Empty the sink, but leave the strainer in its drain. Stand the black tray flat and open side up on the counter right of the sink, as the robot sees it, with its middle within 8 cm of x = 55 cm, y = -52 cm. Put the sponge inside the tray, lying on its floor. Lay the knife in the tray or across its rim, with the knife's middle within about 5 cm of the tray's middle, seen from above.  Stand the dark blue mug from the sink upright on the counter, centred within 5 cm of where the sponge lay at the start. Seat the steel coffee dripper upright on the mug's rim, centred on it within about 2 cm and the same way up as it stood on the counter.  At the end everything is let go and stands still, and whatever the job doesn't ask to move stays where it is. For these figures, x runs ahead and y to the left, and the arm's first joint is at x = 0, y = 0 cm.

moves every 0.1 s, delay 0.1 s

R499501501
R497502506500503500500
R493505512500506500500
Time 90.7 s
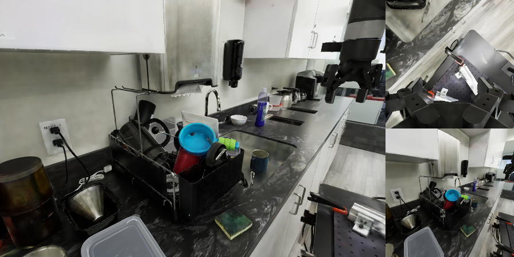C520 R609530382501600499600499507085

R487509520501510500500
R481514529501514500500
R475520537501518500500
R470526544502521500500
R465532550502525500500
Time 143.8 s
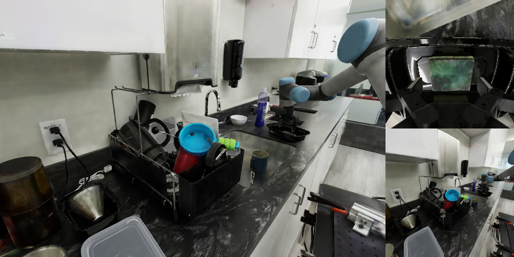C520 R644597515522597509458501591085

R483430487500498501490
R479429482500495501460
R470427473499492502470
R463424467499489502483
R470441472499491502483
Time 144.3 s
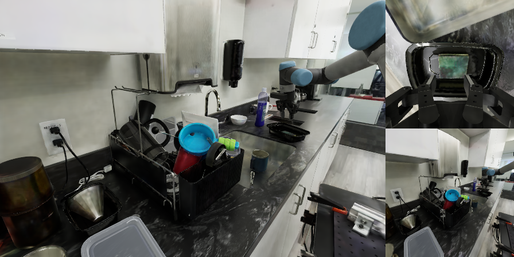C520 R639577511521597509455502589040

R466443467498489503492
R462443464498487503500
R457439458497485503500
R452435454497483504500
R462449463497487503500
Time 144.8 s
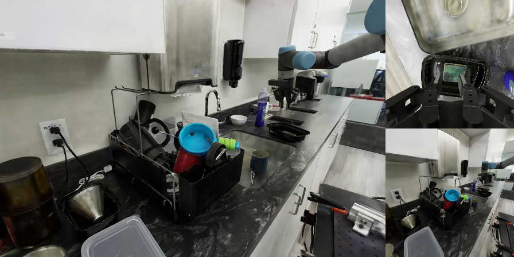C520 R628560500518598509444502583028

R461448462497487503500
R460446461497486503500
R469456469498489503500
R477466478499492502500
R487477487500495501500
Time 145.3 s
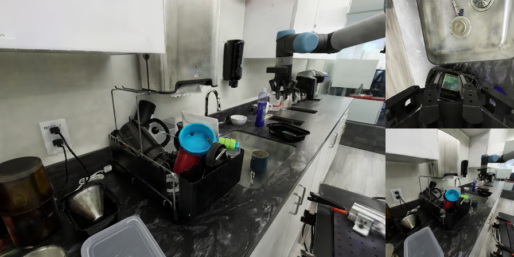C520 R616546489513599507433504575028

R493485493
R497490497
R498492499
R499494500
R500496500
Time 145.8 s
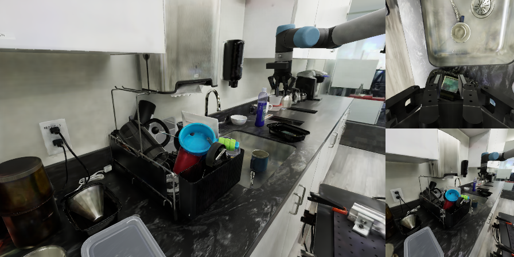C520 R613542487513599507431504572028

R500498500
hold
hold
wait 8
R494513498499498501500
R479544492498493502500
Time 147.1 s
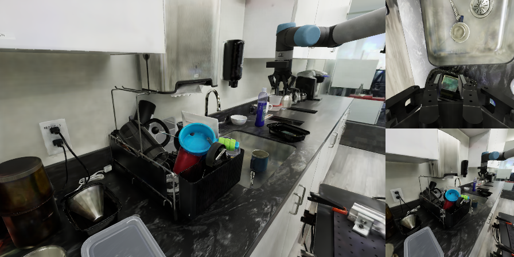C520 R613541487512599508431503572028

R460585479497486503500
R443624461495479504500
R451608464496482503500
R448619449495479504500
R463586459496485503500
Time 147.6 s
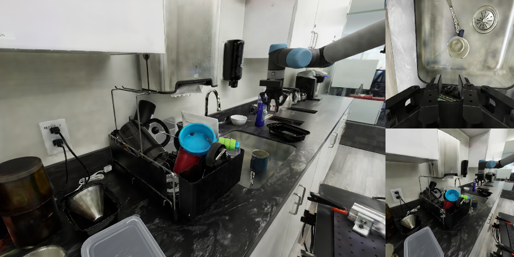C520 R602565480509599506422503562028

R464588451496484503500
R471573456497486503500
R479554466498489502500
R486535477498493501500
R492519487499496501500
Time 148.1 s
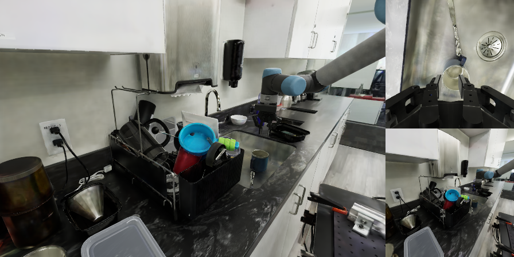C520 R592589468505600504413502549028

R496510493
R498505496
R499503498
R499502499
hold
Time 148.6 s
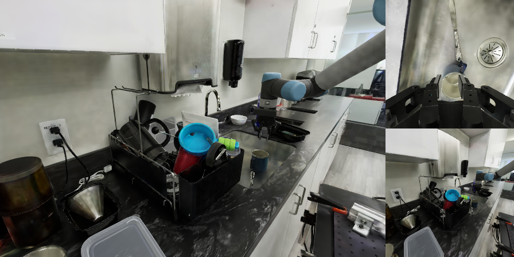C520 R591592465504600504412502547028

hold
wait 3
R496512499500499500500
R485545494499495501500
R473586485498491502500
R464622472497486503500
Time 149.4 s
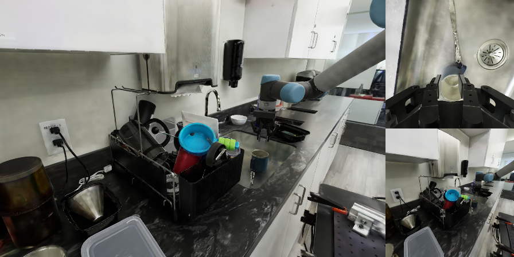C520 R589596465504600503411502546028

R469605474497488502500
R471608466497488502500
R478588468498490502500
R485564475498493501500
R491541483499495501500
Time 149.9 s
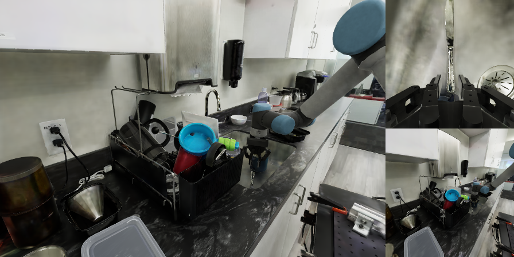C520 R580627457501600501406501535028

R495522490
R498511495
R499505497
R500503498
hold
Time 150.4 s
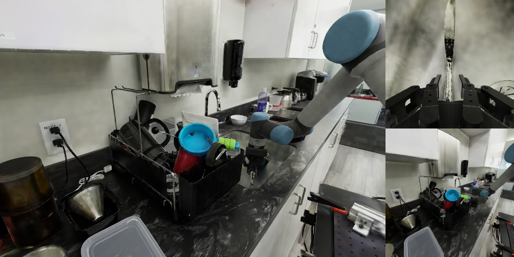C520 R579635454500600500405500531028

hold
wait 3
R500503501
R501506500
R501509500
R501511500
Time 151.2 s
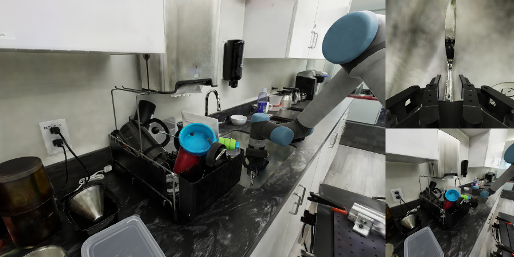C520 R579636453500600500405500531028

R501509500
R501509500
R501509500
R501509501
R501509501
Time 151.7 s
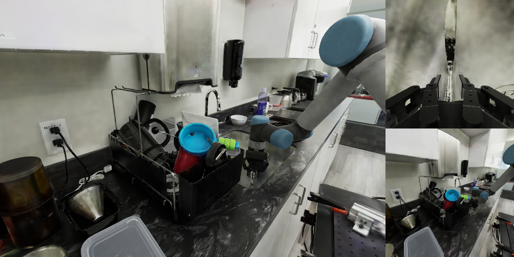C520 R579639453500600500405500531028

R500508501
R500507501
R500506502
R500504502
R500504503
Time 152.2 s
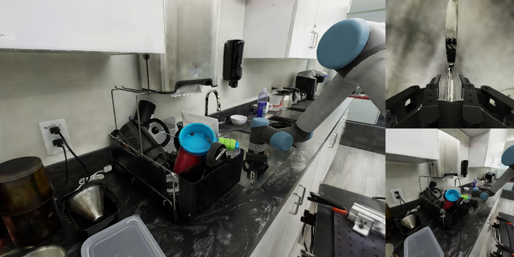C520 R579642452500600500405500531028

R500503503
R500503503
R500503503
R500502503
R500502503
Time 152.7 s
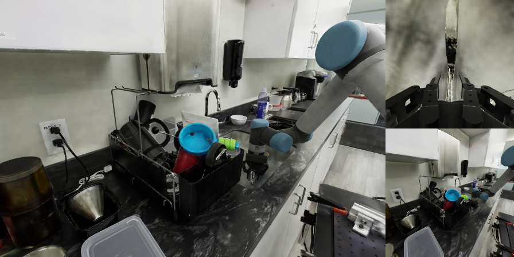C520 R579643452500600500405501531028

R500502503
R500503503
R500503503
R500503503
R500503503
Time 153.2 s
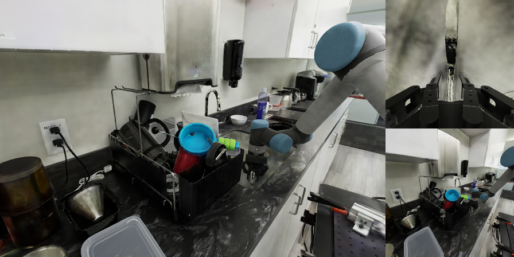C520 R579644452500600500405501531028

R500503503
R500503503
R500502503
R500501503
R500500503
